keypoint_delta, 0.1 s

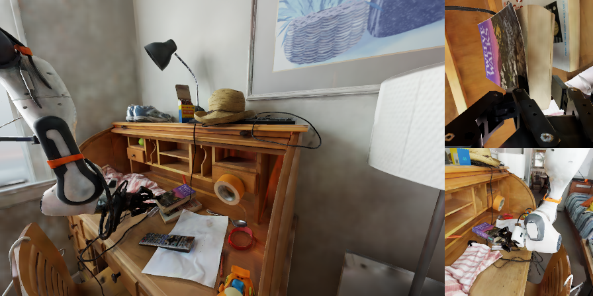R -308 374 607, 72 35 60, -38 92 -9, 33. Camera 435, 0 19 98, 100 -1 0

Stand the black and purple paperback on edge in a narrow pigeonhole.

R491489490488521501512460510
